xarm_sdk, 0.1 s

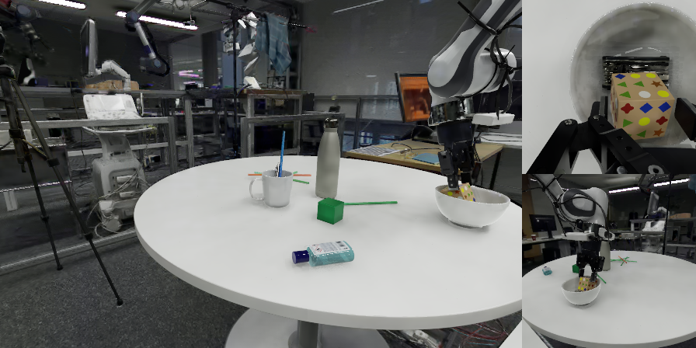R 380 -188 92, -27 0 -96, 0 100 0, 68. Camera 80 622 305, 81 -52 -26, -54 -84 1
arm.set_servo_cartesian([379.5, -187.7, 92.2, -179.9, -15.8, 179.9])
arm.set_gripper_position(660)

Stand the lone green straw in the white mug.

arm.set_servo_cartesian([381.6, -186.9, 118.5, -180.0, -15.7, 180.3])
